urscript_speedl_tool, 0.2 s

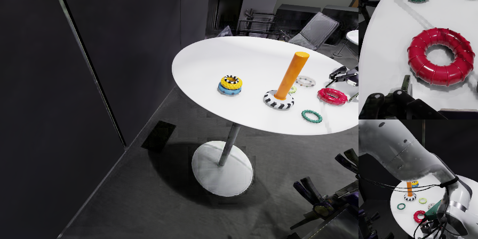R 645 393 522, -69 64 -33, -43 0 90, 88. Camera 403, 0 72 69, 100 0 0

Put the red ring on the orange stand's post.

speedl(in_tool([-0.001, -0.001, 0.002, 0.00, 0.00, 0.00]), a=5)
rq_move(0)
